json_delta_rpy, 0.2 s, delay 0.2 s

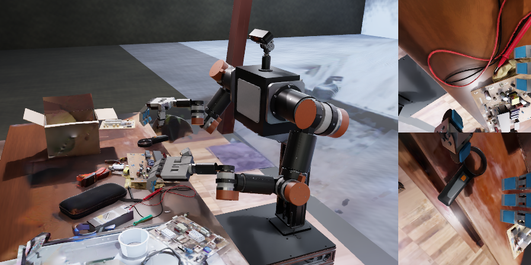R 518 -432 108, 0 0 -100, -32 95 0, 82, tips -101 -51 144, -127 -151 145, -99 -168 142, -70 -181 139. L 574 165 63, -38 -33 -86, 92 -20 -33, 125, tips -103 41 146, -145 186 137, -117 205 135, -85 217 135. Base. Head 0 40. Camera 1057 1641 838, -34 -87 -34, -93 36 0

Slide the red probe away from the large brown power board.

{"right": {"grip": 0.59}, "left": {"position": {"x": -0.1, "y": 1.3, "z": -0.9}, "rotation": {"roll": 0.2, "pitch": -0.1, "yaw": -0.1}}}
